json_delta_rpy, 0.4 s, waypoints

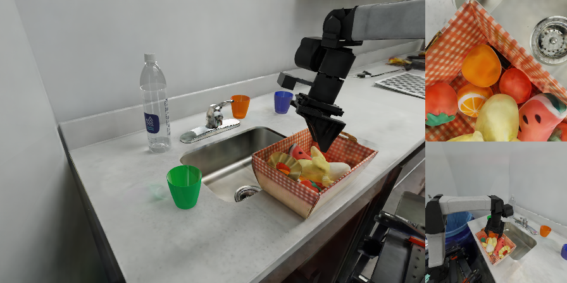R 335 -31 128, 5 29 -95, 70 -69 -17, 63. Camera 87 469 418, 69 -51 -50, -59 -81 1

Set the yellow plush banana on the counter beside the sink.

{"arm": {"position": {"x": 7.2, "y": 18.4, "z": -68.0}, "rotation": {"roll": -0.5, "pitch": 0.2, "yaw": -2.2}}}
